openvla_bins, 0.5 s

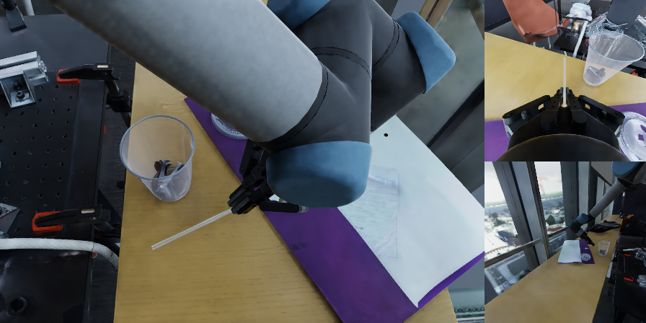R 1 54 537, -65 60 47, -45 -80 40, 6. Camera 555, 2 -46 -89

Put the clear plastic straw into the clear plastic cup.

129 124 118 132 155 130 0
